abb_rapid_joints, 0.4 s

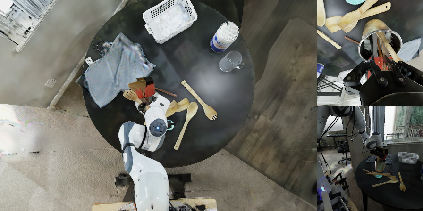R joints -9 32 9 -118 19 172 -28, 682 -19 192, 38 10 -92, -13 99 5, 33. Camera 578 -54 1390, 7 -1 -100, -5 -100 0
MoveAbsJ [-9.0,32.2,8.5,-117.6,19.5,172.1,-27.6], vmax, fine, tool0;
g_MoveTo 33.4;

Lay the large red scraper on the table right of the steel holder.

MoveAbsJ [-8.2,35.9,7.9,-115.9,19.3,174.3,-27.3], vmax, fine, tool0;
g_MoveTo 34.0;
